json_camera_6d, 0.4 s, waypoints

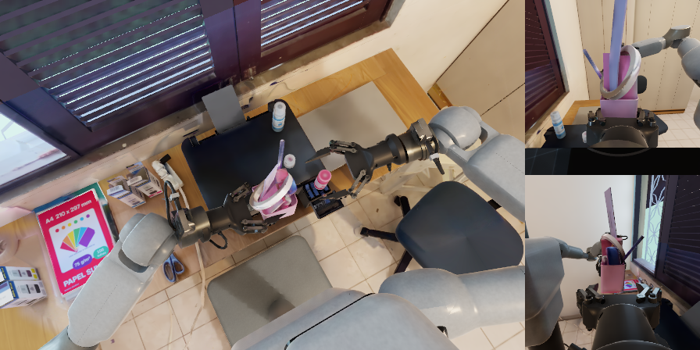R 115 11 718, -93 36 12, -31 -91 28, 89. L 36 55 732, 88 -26 41, 39 88 -28, 67. Camera 1140, 0 -30 -95
{"right": {"position": [0.115, 0.011, 0.718], "rotation": [-0.213, -0.220, -0.952, -0.313, -0.908, 0.280], "gripper": 0.089}, "left": {"position": [0.036, 0.055, 0.732], "rotation": [0.285, -0.400, -0.871, 0.386, 0.880, -0.278], "gripper": 0.067}}

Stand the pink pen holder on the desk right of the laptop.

{"right": {"position": [0.094, 0.020, 0.702], "rotation": [-0.130, -0.242, -0.961, -0.386, -0.881, 0.274], "gripper": 0.089}, "left": {"position": [0.036, 0.055, 0.732], "rotation": [0.285, -0.399, -0.872, 0.384, 0.881, -0.277], "gripper": 0.026}}
